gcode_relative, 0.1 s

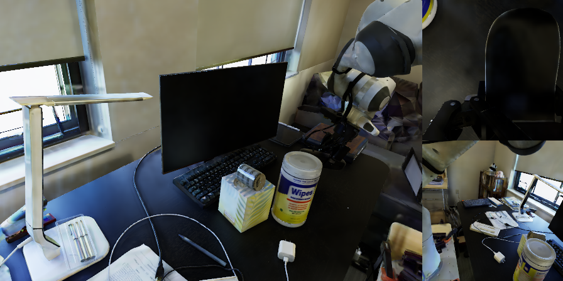R 391 -429 88, 27 36 -89, 60 -79 -13, 71. Camera 235 516 616, 50 -72 -48, -80 -60 7

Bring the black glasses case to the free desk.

G91 G1 X12.4 Y-6.4 Z4.2 A-2.7 B-1.1 C3.6 S30.1
